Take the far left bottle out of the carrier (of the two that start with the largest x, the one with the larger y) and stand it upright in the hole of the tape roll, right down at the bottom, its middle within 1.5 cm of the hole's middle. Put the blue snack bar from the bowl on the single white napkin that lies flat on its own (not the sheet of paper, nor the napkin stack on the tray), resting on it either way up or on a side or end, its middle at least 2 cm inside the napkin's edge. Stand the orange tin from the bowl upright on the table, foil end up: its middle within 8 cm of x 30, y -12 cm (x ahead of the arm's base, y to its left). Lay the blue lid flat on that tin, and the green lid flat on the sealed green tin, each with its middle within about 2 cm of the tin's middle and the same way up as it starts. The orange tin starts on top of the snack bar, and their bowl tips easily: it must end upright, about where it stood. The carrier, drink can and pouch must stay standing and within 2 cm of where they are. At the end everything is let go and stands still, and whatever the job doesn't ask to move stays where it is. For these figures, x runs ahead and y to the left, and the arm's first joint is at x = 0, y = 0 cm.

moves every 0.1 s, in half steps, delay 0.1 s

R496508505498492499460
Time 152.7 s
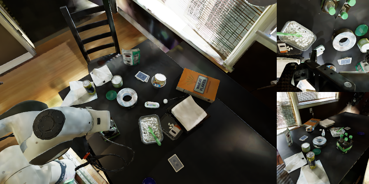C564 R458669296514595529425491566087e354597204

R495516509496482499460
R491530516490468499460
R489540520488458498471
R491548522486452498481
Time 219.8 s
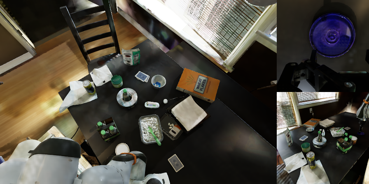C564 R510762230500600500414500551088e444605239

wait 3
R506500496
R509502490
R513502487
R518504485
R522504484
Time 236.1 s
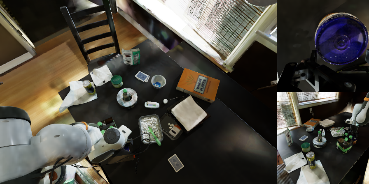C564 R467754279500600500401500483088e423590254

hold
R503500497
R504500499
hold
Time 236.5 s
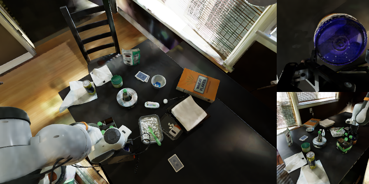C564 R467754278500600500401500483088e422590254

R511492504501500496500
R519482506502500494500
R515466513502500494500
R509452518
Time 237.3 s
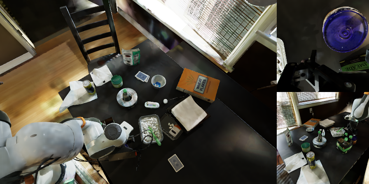C564 R471744282501600501401501484087e413586252

R559438545504510501488
R544466538504508501500
R547482549505510504500
R548492560505510504500
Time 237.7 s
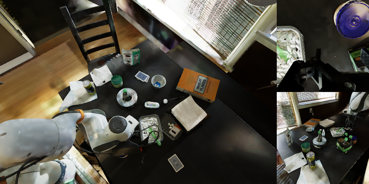C564 R478733287502600502401502487073e406583251

R553494574505512504500
R544504565505512504500
R543510573505514504500
R543512580505514504500
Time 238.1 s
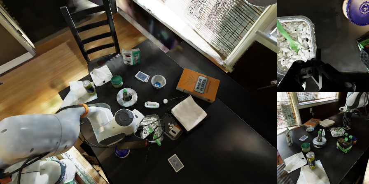C564 R485728295502600503400503491073e408584252

R548512592505516504500
R538514576505512504500
R540516578505512504500
R543516581505514504500
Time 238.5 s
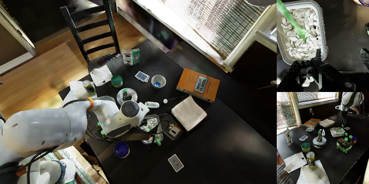C564 R491727306502600506400502497073e414586255

R546516591506516502500
R538518576503512503500
R538520578503512503500
R541520581503512503500
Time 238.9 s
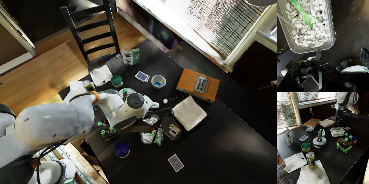C564 R495725316502600509400502503073e418589257

R548518590504514501500
R539520572502512501500
R541522574502512501500
R545524576499512502500
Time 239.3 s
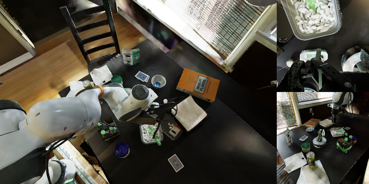C564 R500724327503599512400502508073e422591260

R550522584500512500500
R543524569500510500500
R545526569500510500500
R548528573500512500500
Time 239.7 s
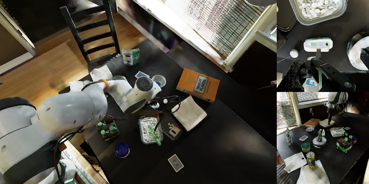C564 R506722339503599514401501514073e427596265

R553526581500514500500
R546528566498510499500
R547530568498510499500
R550530571498512499500
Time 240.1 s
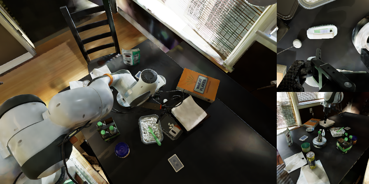C564 R510720348503599516402500518073e431599268

R555528581498514499500e538564563
R546532566498512499500e532556555
R546534570498512499500
R546534576500512500500
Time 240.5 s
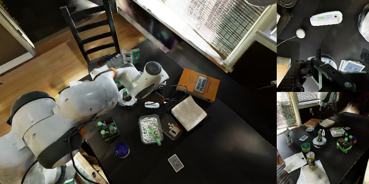C564 R516719358504598517403500523073e434604273

R552532586500514500500
R543534569500512500500
R544544571500512500500
R546552576500514500500
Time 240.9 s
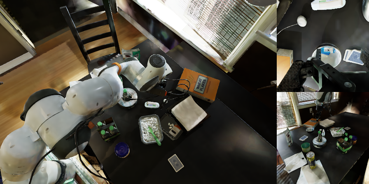C564 R521718370505598520404499528073e438612279

R549556581501516498500
R543576573499512497500
R535592560496508499500
R529598545496506499500
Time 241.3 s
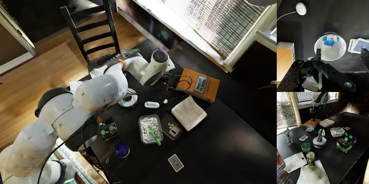C564 R526721380506597521406498533073e442620285

R525590532494504498500
R520582521495502496500
R514572515495502496500
R511566510495502496500
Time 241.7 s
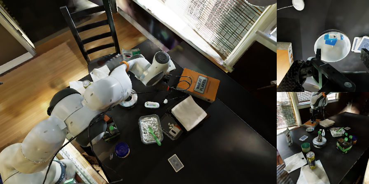C564 R528728383505597522406497534073e444628288

R508562509493502496500
R506562506493502496500
R506562506493502496500
R504562506493502496500
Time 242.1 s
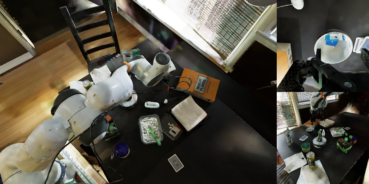C564 R529731384505597522406497534073e445631289

R505562504493502496500
R505556504493502496500
R504550501493502496500
R504546501493502496500
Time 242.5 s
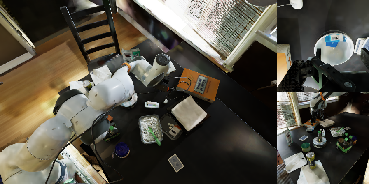C564 R529733385505597522406497534073e445633290

R503542499493502496500
R501542498493502496500
R501544498493502496500
R500540500495500496500
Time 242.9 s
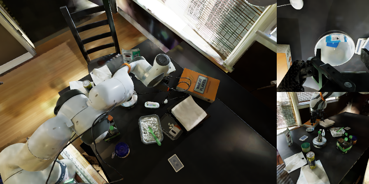C564 R529735385505598521406497534073e445634290

R503528503
R505512504
R508500503
R506494500
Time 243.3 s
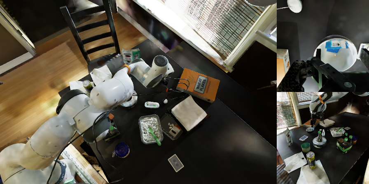C564 R529740385506598519406499534073e445637292

R503492499
R499496497
R497498497
R497498497
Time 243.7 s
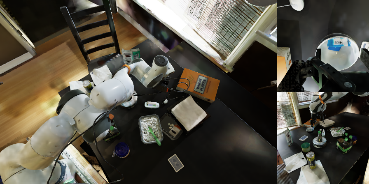C564 R530739385507598519406500535073e445637292

R495498496
R495498496
R495500496
R495500496
R495500496
R495498496
R496498499
R496496499
R496496499
R496496499
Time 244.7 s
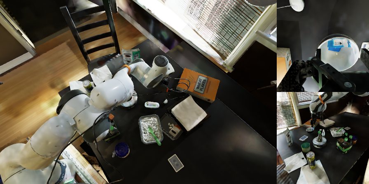C564 R530739385507598519406500535073e446637292

hold
hold
hold
hold
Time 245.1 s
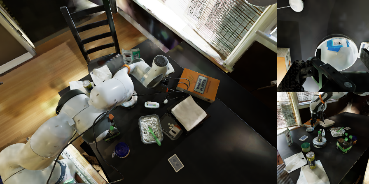C564 R530739385507598519406499535073e445636292

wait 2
R501520503
R503536505500502500500
R502538507
R505544510
R508546513
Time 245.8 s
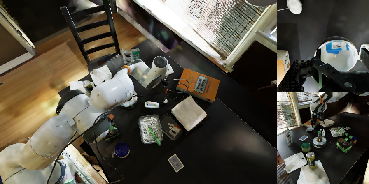C564 R529741384506598519406499535073e446637292

R510544516
R511534516
R513530519
R514528521
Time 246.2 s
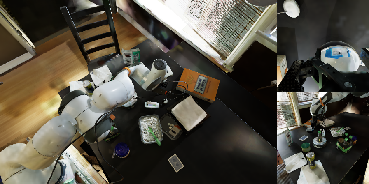C564 R528746384506598519406499535073e446639292

R516528522
R516530522
R516532522
R516528522
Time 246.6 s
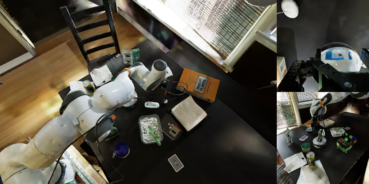C564 R528748384505598519406498535073e446641293

R515522520
R515516520
R515512518
R513512517
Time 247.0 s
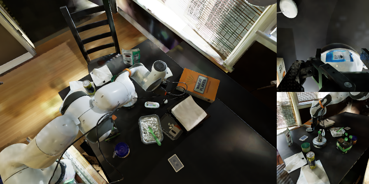C564 R529750385505598519406498535073e447643293

R513512517
R512510514
R515502511
R516492508
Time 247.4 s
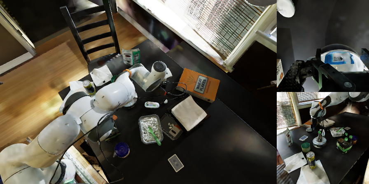C564 R528753386505598519406498535073e447646294

R513486504
R506486500
R501492496
R496498494
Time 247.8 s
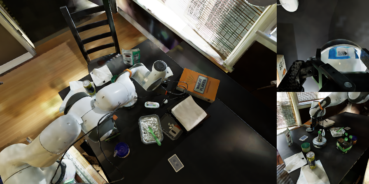C564 R531751387507598520406500535073e447648294

R496500494
R495500496
R495500496
R497498497
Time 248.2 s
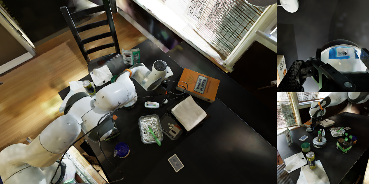C564 R531751387507598520407500535073e447647294

R497498497
R497498497
R497498497
R497498497
R497498497
R497498497
R497498497
R497498497
R499496497
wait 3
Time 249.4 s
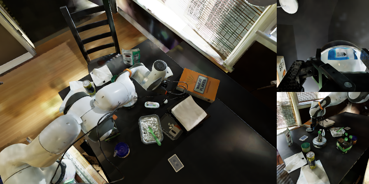C564 R530751387507598519406500535073e447647294

hold
hold
hold
hold
R501502503501500498460
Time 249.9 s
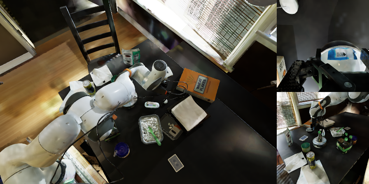C564 R530751387507598519406500535073e447647294

R501502503501500498460
R501502503501500498460
R501500503501500498465
R501500503501500498475
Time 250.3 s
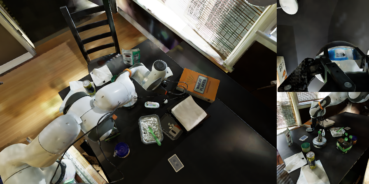C564 R530751387507598519406500535049e447647294

R501500503501500498477
R501500503500500500477
R501500503500500500477
hold
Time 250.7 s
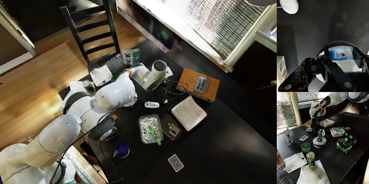C564 R530751387507598519406500535048e447646294

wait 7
R506482506503500499490
R513462511504500495490
R513442511504500495490
R512428508504500493490
R494410492
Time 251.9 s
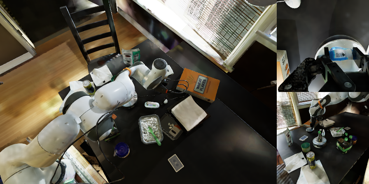C564 R532745389510597521406502535047e446643294

R477398475
R440406472502494501490
R410414473503488503490
R387444484506480506490
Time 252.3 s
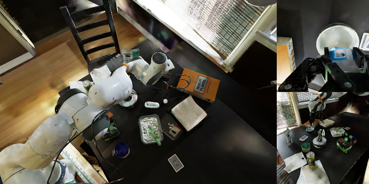C564 R530733389512597523406503535047e444635292

R378470494510472508490
R378486500512468508490
R409496495511476506490
R412496498511476506490
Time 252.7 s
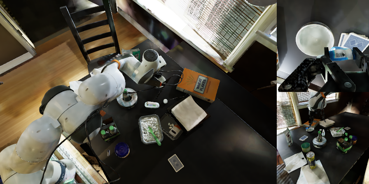C564 R515728391507596526403501524047e440623289

R410494504513476506490
R401490512515472507490
R419488509513478506490
R419488509513478504490
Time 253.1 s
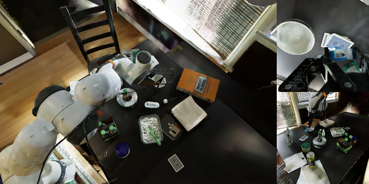C564 R503729393502595530401498513047e438618287

R417488510513476504490
R407488514515474505490
R425488509513478506490
R425488509513478504490
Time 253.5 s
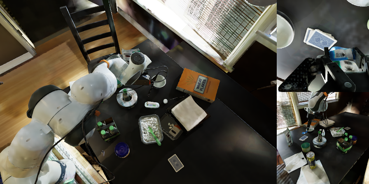C564 R489729397496594535400496500047e437615285

R422488512513476504490
R413490516515474505490
R430490513513480504490
R430490513513480504490
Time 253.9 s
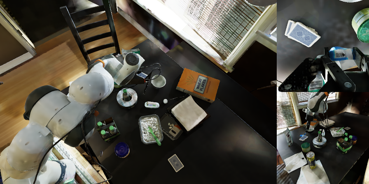C564 R479729400491592537401494489047e437614284

R428490514516478503490
R417490517518476504490
R434490514516480503490
R434492514516480503490
